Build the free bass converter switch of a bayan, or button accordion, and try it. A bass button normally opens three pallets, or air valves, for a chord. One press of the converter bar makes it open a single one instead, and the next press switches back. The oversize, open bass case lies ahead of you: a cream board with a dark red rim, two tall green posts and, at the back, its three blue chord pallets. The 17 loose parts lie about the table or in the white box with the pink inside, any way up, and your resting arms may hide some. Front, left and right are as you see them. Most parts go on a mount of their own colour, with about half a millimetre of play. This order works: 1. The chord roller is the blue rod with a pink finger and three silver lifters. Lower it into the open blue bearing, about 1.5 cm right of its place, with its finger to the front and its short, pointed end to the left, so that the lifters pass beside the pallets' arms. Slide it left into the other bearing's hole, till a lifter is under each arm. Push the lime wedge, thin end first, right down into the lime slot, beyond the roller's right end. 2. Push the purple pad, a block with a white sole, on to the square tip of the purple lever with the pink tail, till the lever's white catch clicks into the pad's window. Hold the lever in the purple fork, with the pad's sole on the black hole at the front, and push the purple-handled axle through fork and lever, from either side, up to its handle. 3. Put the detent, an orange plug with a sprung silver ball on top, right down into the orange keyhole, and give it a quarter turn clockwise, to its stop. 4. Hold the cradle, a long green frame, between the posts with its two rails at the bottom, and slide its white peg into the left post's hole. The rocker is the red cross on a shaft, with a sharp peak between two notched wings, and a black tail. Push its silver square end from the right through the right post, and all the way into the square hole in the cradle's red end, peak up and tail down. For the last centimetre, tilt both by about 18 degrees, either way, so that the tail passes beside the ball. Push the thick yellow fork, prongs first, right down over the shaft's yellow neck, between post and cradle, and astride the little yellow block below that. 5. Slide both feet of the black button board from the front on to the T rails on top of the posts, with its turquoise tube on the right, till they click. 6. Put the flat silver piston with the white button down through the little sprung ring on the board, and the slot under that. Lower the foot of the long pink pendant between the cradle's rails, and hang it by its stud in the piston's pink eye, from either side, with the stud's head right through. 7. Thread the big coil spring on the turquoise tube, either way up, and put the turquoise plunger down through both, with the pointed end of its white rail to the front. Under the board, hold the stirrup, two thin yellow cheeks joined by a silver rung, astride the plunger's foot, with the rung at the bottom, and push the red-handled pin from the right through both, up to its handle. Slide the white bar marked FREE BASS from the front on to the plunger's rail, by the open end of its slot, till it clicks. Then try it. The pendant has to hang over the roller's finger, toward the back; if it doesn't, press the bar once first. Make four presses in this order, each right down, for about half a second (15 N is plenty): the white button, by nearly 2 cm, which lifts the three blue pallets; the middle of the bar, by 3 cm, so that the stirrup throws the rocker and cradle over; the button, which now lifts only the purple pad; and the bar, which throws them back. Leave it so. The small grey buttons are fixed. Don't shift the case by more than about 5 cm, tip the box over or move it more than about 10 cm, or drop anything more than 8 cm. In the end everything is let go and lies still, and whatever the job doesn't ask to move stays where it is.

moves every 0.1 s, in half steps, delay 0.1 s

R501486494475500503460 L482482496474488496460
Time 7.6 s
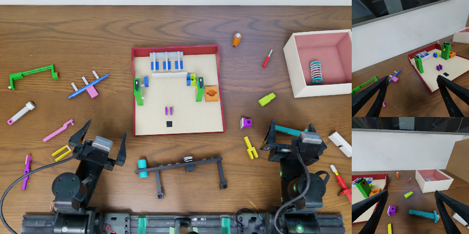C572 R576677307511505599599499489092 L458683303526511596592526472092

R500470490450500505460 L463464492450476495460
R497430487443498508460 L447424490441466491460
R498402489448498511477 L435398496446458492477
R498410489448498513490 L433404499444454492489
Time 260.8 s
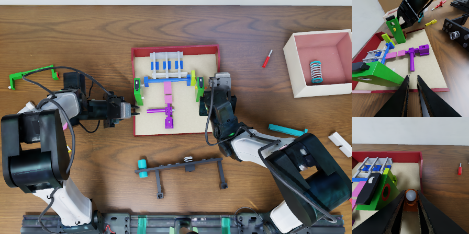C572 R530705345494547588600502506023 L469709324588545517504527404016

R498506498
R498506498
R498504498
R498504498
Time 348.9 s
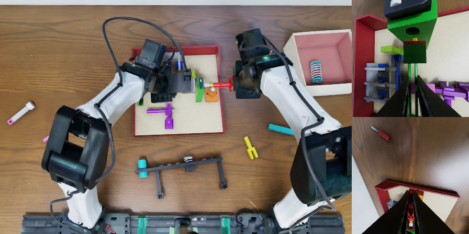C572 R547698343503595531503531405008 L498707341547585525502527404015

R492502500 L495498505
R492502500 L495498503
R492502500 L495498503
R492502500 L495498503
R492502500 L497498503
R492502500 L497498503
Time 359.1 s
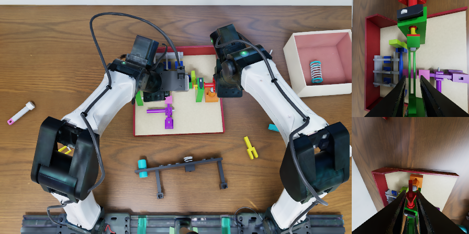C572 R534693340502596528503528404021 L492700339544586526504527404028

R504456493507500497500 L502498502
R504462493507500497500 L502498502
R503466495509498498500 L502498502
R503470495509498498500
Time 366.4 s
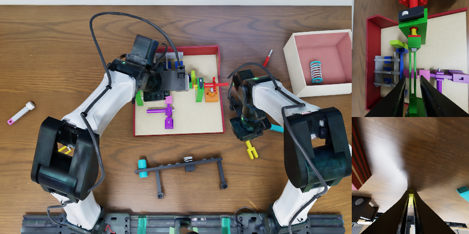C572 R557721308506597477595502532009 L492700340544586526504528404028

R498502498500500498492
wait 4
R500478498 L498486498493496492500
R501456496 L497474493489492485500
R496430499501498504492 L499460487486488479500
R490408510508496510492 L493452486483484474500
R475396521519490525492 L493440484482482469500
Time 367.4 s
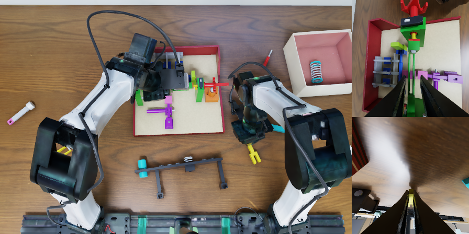C572 R558718304507595470595503532009 L493697338549584524508523403028

R465394519521486535492 L494434482481482467500
R452386512521476552492 L495426478476480462500
R440382513525470565492 L495418476473478457500
R424384528530462576492 L498436481481484467500
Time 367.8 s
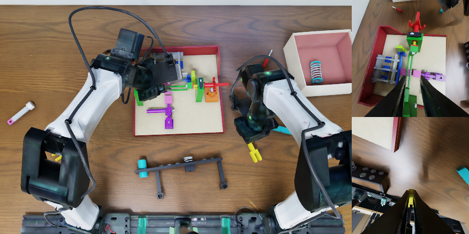C572 R554704303493596474591517539009 L491689336559578521519511403028

R413388540535458583492 L503458488488490479500
R410394554540454587492 L504480491492496488500
R411394558544452588492 L499490494493498494500
R414392565553454585492 L497492493495498495500
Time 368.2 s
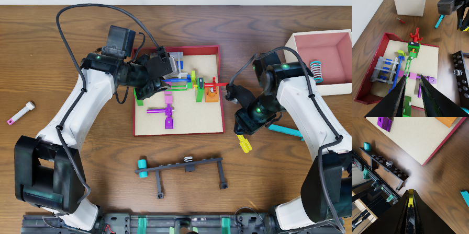C572 R543693308460590482570543558009 L492683334566573520525504403028

R417394570555454584492 L497494495
R424400573558456580492 L497496497
R428402582562460579492 L497496497
R433406588569462579492 L497498497
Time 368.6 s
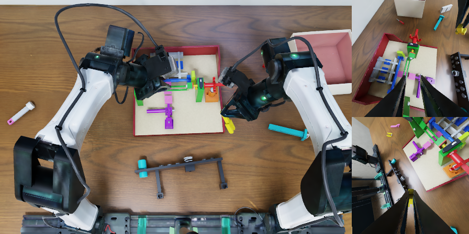C572 R531682319431572489537547580009 L492682334567572519525502403028

R437408591571464577492
R440428587566468570492
R440444585561472565492 L498504498
R447460572551476556492 L498504498
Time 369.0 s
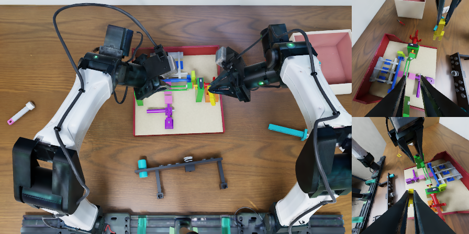C572 R522676334412546496509525597009 L492682334567572519526502403028

R452468561543478548492 L498504498
R465478539529484535492 L500504498
R470490526525486526492 L500504498
R473498512517488516492 L500504498
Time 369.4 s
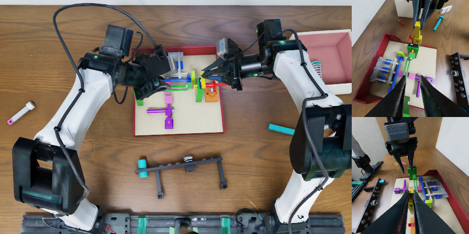C572 R517676344404528497499508600009 L492682334567572519526502403028

R483502504508492508492 L500504498
R489502502505496503492
R489502502
R492500500 L498504498
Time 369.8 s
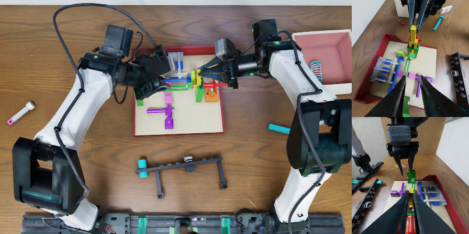C572 R515676345403523495495502600009 L492682334567572519526502403028

R492500498 L500504498
R492500498 L500504498
R492500498
R492500498
R494500499
hold
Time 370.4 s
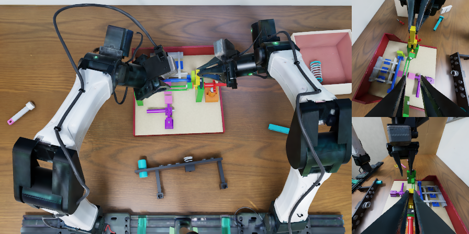C572 R514677345403522494494501600009 L492682334567572519526502403028

R502494502
R502492502
R502492502
R502492502
R503496503501502504492
R507498504502502511492
R508502500499502512492
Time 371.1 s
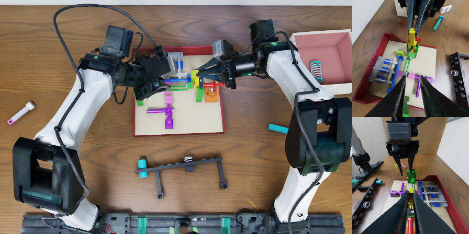C572 R514677345403522494494500600009 L492682334567572519526501403028

R506508491493500513492
R507506489492502510492
R508502493492502508492
R508500492489502506492
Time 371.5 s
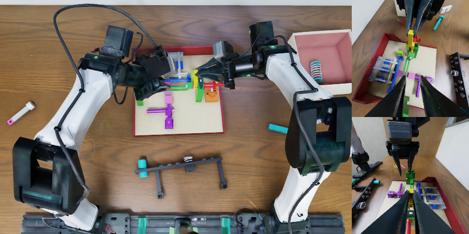C572 R514678345402519495494498600009 L492682334567572519526501403028

R508496493492502507492
R510496494493502505492
R509496496495502505492
R507494497
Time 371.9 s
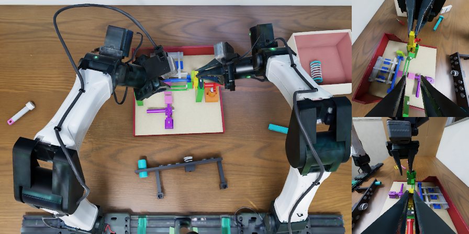C572 R514679345402517495495501600009 L492682334567572519526501403028

R503496497
R500496498
R500494500
R500494500
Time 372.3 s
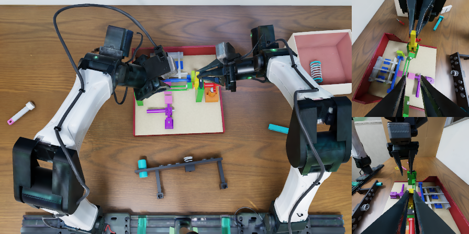C572 R515679344401516494495503600009 L492682334567572519526501403028

R500494500
R500494500
R500494500
R500496500
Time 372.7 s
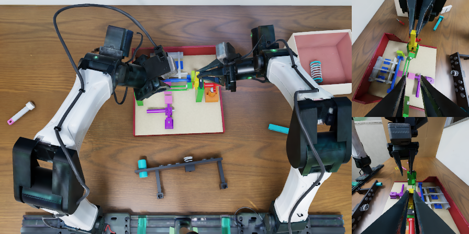C572 R515678344401516495495502600009 L492682334567572519526501403028

hold
hold
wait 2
R496504501500498498507
R494504501
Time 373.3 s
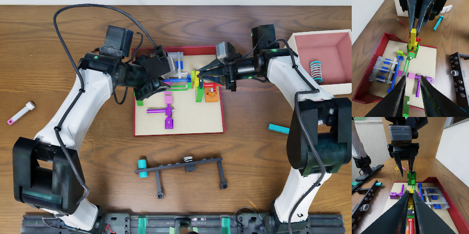C572 R515678344401516495495502600009 L492682334567572519526502403028

R494506501
R493510503
R494514501
R494516501
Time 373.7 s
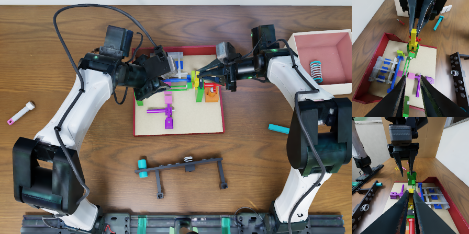C572 R515678344401516495495502600010 L492682334567572519526502403028

R494518501
R494516499
R494516499
R494516499
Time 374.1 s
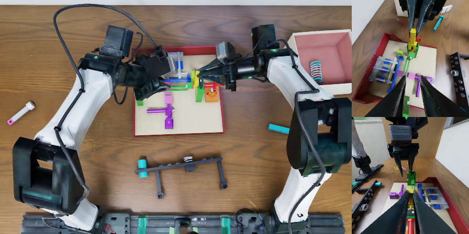C572 R515678345401516495495501600010 L492682334567572519526502403028

R494516499
R494516499
R496516499
R498514500
R498514500
R498512502
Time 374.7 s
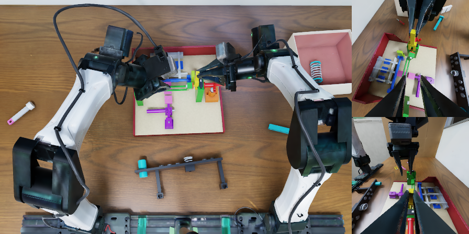C572 R515678345401516495495500600010 L492682334567572519526502403028

R498508500
R498504500
hold
R500508500
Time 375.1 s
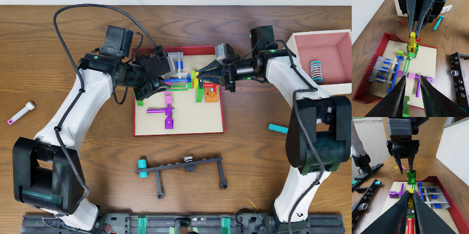C572 R514680345401516494495501600010 L492682334567572519526502403028

R500516500
R500522500
R500522500
R500520502
R500518502
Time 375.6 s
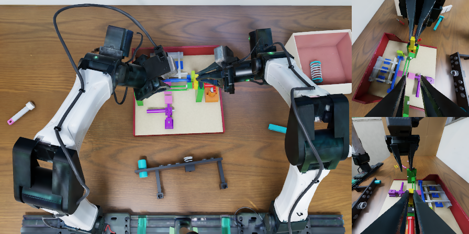C572 R514683345402517494495502600010 L492682334567572519526502403028

R500514500
R500512500
R500512500
R500512500
